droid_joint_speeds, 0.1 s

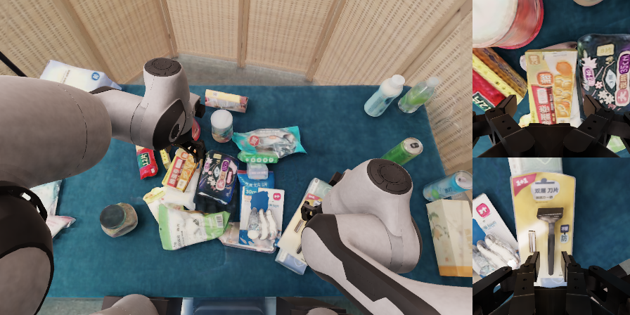R joints 18 -27 -15 -175 -4 143 -8, 263 -211 123, -11 7 -99, -50 -86 0, 28. L joints 7 11 -17 -138 5 139 -41, 452 166 102, -15 3 -99, -30 -95 2, 85. Camera 147 2 851, 38 1 -93, 6 -100 2

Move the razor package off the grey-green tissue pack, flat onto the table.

[0.01, 0.02, -0.01, 0.01, 0.00, 0.01, 0.00, 0.67, 0.01, -0.02, -0.01, -0.01, 0.01, 0.00, -0.01, 0.00]
